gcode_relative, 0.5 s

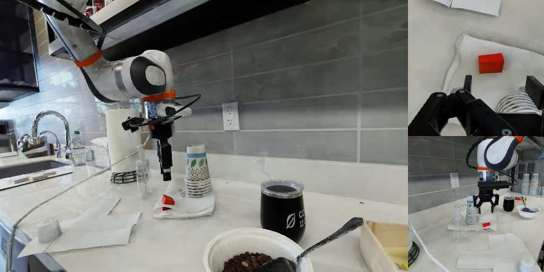R 451 180 106, 1 0 -100, 46 89 1, 65. Camera 130 -317 268, 70 71 -9, 71 -71 -6

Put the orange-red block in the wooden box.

G91 G1 X-3.7 Y1.0 Z-45.7 A-0.1 B0.1 C4.0 S65.0
